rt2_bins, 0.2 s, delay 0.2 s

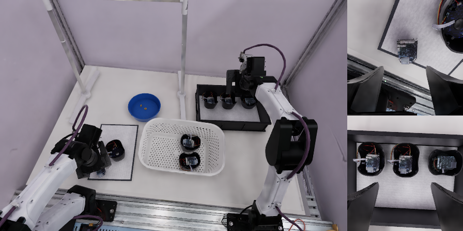R 526 -243 165, 71 9 -70, 12 -99 0, 78. L 136 302 70, 27 16 -95, 51 -86 -1, 68. Camera -128 1 874, 56 3 -83, 9 -100 3

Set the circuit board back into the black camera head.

0 128 128 128 128 128 128 29 127 128 127 127 130 127 58
